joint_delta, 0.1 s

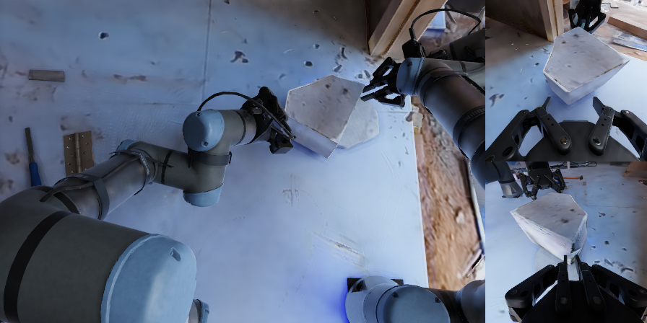R joints -94 -113 -108 -61 137 -107, 528 -281 95, -9 74 -67, 99 11 0, 19. L joints -103 -102 -136 2 62 36, 435 -67 103, 36 -57 -74, -85 -52 -1, 87. Camera 74 16 973, 29 2 -96, 3 -100 -1

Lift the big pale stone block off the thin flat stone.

R482504489511501506493 L518511499463483548501
